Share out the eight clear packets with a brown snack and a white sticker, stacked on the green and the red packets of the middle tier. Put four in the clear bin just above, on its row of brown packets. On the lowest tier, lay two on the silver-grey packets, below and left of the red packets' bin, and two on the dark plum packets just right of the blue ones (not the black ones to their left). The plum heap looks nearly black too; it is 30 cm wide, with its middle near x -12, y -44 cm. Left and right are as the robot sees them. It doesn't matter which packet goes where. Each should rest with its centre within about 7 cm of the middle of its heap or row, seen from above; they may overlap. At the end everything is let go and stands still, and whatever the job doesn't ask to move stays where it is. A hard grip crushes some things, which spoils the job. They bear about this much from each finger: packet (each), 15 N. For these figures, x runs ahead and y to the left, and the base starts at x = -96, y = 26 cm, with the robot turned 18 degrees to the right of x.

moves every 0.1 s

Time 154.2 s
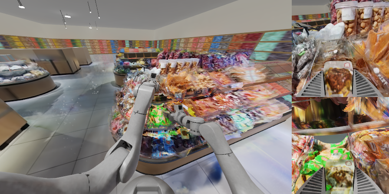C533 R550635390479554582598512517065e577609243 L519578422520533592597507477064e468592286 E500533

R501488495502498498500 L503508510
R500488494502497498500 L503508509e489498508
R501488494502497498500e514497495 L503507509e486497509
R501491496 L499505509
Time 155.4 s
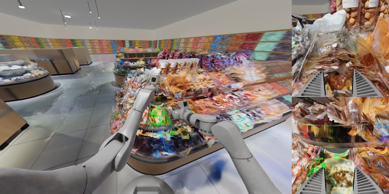C533 R551620385474548584596505526065e586606241 L521589433519533593597507477064e461589292 E500533

R500492497501499499500e514495499 L504511509
R502493499 L503507506e490495508
R501497499 L502502502500501500515e488496507
L497498502501500501515
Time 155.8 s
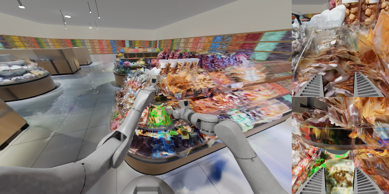C533 R551618385474548584596504527065e589605241 L522592435520533592597506477073e458588293 E500533

L500499500500500500510
L502498499
R499488503502498499500 L499491489
R497476506504496498500 L495484478
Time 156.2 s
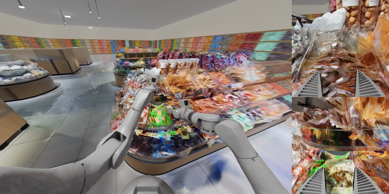C533 R551615385473546585596503529065e590605242 L521588432520532593597506477077e458589293 E500533

R495463509506495497500 L490480465
R494456510506494496500 L487477457e491513486
R493452512507493496500 L486475455e491512486
R493451513507493495500e522485527 L483474456
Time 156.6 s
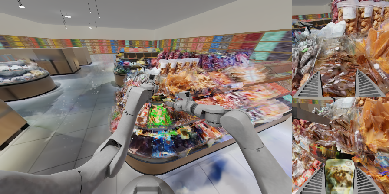C533 R548598389468540586593496537065e595601251 L516577416520532593597506477077e455593287 E500533

R490456519506494496500e518484535 L480474457503500499500
R489458527506496496500 L477473459505501497500
R481463534505496497500 L470475463506500496500
R479463539504497497500 L465474466507500496500
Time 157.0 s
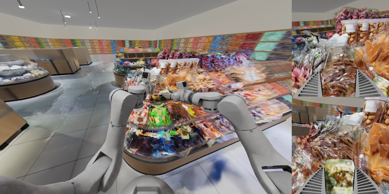C533 R541584400464536586590489543065e598595267 L506564400522523595597503476077e450599279 E500533

R481462542504498498500e499476551 L465475466507500496500e465512476
R481461542505498498500e500473547 L465475466508500496500
R486465536505498498500 L471480472507500497500
R488469529504498499500 L479485477505500497500
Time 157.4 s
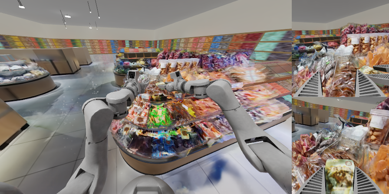C533 R534572414462534586588485545065e597587283 L493554388523512597597500477077e439603270 E500533

R493482516 L490493487
R498491506 L498500495
R499499501
hold
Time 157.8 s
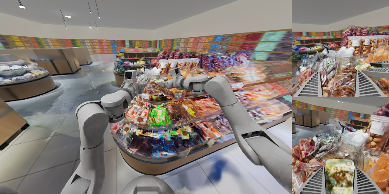C533 R533569417461532586588484546065e596585286 L492553385523510597597500477078e437604267 E500533

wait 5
R497504504
R494508508
R494508509
R494507509
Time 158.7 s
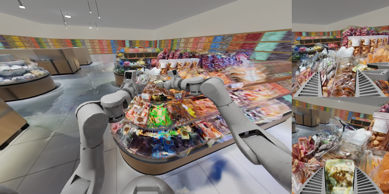C533 R531572420461533586588484546065e595586287 L492553385523510597597499477078e437604267 E500533

R494508509
R494508509
R494508510e499498504
R495505508e500497504
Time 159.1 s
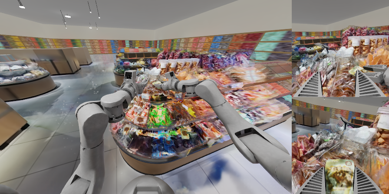C533 R528576424461533586587484546065e594586287 L492553385523510597597499477078e437604267 E500533

R497504508
R495507508
R494508509
R494508509
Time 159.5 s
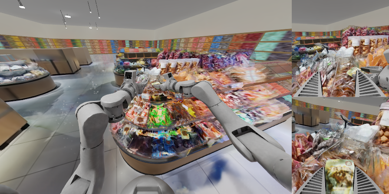C533 R526579427461533586588484546065e592586288 L492553385523510597597499477078e437604267 E500533

R494508510
R494508510
R493507509
R495505507
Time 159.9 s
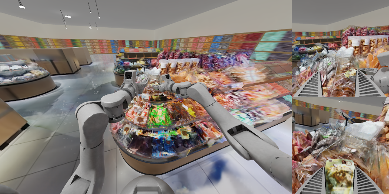C533 R524583431461532586588484546065e590586290 L492553385523510597597499477078e437604267 E500533

R495506507
R495508508
R495509509
R496507507
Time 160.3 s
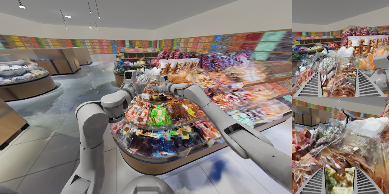C533 R522587434461532586588484546065e588586290 L492553385523510597597499477078e437604267 E500533

R496506506
R496507506
R498504503500500500515
R500500500500500500515
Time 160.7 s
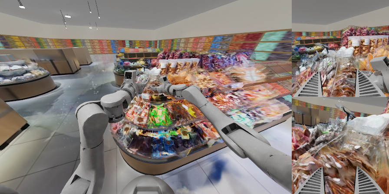C533 R521589436461532586588484546074e587586291 L492553385523510597597499477078e437604267 E500533

R500499499500500500509
hold
R503492487
R507484475
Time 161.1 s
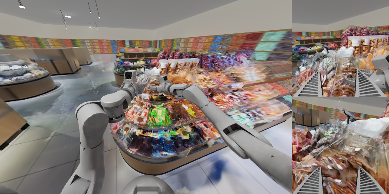C533 R521585433461532586587484546078e589587290 L492553385523510597597499477078e437604267 E500533

R511479462
R513477453
R511480455
R509486461e505506488
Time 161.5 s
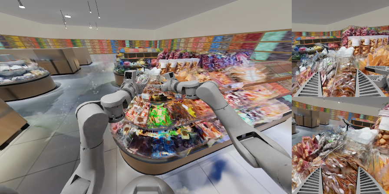C533 R526574416461531587588484545078e594588284 L492553385523510597597499477078e437604267 E500533

R506493472e505503492
R502499480
R504499485499499499500
R504499486
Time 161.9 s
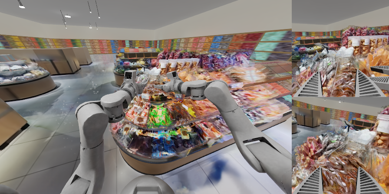C533 R527571409460532586587484546078e597588282 L492553385523510597597499477078e437604267 E500533

R503503486499497499500
R501507485499496499500e523493487
R501508485499495499500e525491485
R502508488500496498500
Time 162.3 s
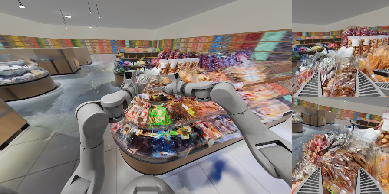C533 R527573403455533583584483552078e603586277 L492553385523510597597499477078e437604267 E500533

R501510490500496499500
R500512492500495499500
R501514492500495498500
R501514493499496498500
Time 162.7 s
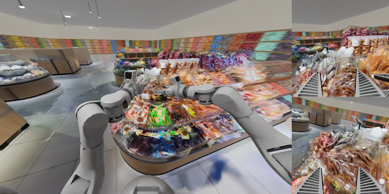C533 R526577400450534580579481558078e609585272 L492553385523510597597499477078e437604267 E500533

R500515492499495499500
R499514493500495499500
R500515493499496499500
R498516492499495499500
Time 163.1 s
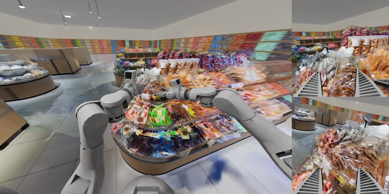C533 R525582397445535576575481564078e612584268 L492553385523510597597499477078e437604267 E500533

R498516493499495498500
R499516493499495498500
R499515493500495499500
R498515493499495499500
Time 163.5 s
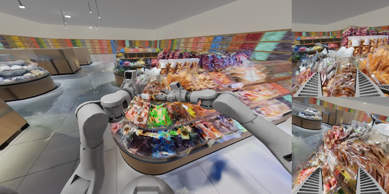C533 R524587394439536571569479569078e615582265 L492553385523510597597499477078e437604267 E500533

R497516493499495499500
R498514495500495499500
R497515494499495499500
R497515494499495498500
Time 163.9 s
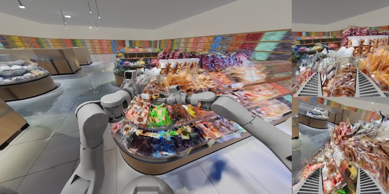C533 R523593392435538566563479575078e616582264 L492553385523510597597499477078e437604267 E500533

R497514495500495498500
R497511497500495499500
R496512497499495499500
R496512498500495499500
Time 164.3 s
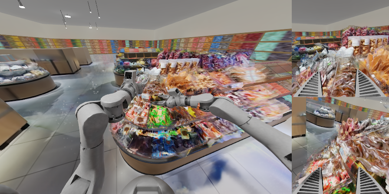C533 R521599390431539560557478579079e616581264 L492553385523510597597499477078e437604267 E500533

R496511498500496499500
R495511498500496499500
R494511497500495499500
R495510498500495499500
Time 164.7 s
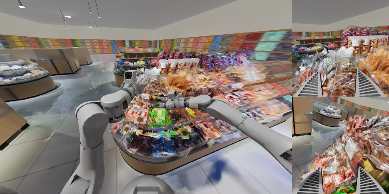C533 R519604388427541555551478583079e615582265 L492553385523510597597499477078e437604267 E500533

R495510499500495499500
R494510500500496499500
R494510500500496499500
R493510499499495498500
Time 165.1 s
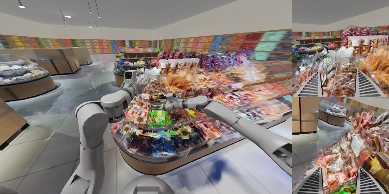C533 R516610387425543550544477587079e614583267 L492553385523510597597499477078e437604267 E500533

R493510500499495498500
R493508501500495499500
R493509500500495499500
R494509500500496499500
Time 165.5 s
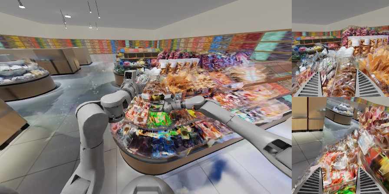C533 R514615387422546543537477590079e611583271 L492553385523510597597499477078e437604267 E500533

R494509500500496499500
R493510499500496499500
R493510500500496499500
R493510500500495499500
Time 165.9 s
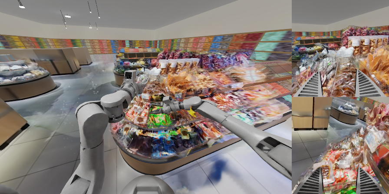C533 R511620386421548538531477592079e609584273 L492553385523510597597499477078e437604267 E500533

R493510500500495499500
R493510500500495499500
R492510500500495499500
R493508501500496500500
